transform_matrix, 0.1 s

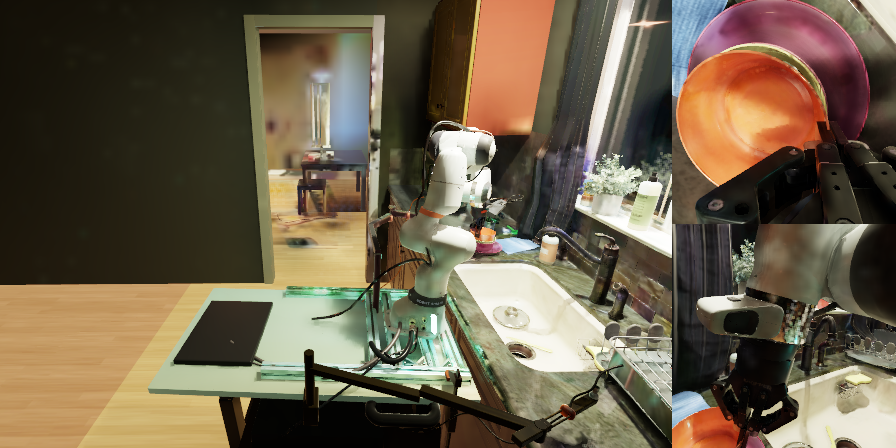R 324 524 94, 14 16 -98, -65 -73 -21, 3. Camera -285 -1168 781, -4 93 -36, 100 5 0
matrix: 0.744 -0.654 0.138 0.324 -0.668 -0.727 0.157 0.524 -0.003 -0.209 -0.978 0.094; gripper: 0.003

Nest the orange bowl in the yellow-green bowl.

matrix: 0.744 -0.647 0.166 0.328 -0.668 -0.724 0.169 0.526 0.011 -0.237 -0.972 0.081; gripper: 0.000
